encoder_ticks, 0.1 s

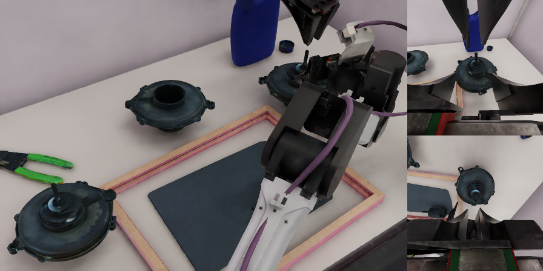R joints 10 126 138 -89 0 -1, 418 -226 197, 23 5 -97, 18 -98 0, 31. L joints -69 142 104 35 -58 -2, 367 -214 135, 99 -16 -4, -16 -99 -1, 88. Camera -191 418 705, 62 -39 -68, -53 -85 0
2164,3483,3618,1037,2046,2041,31,1266,3664,3228,2451,1384,2021,88

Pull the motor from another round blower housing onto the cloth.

2164,3483,3618,1037,2046,2041,31,1264,3670,3232,2445,1393,2016,89
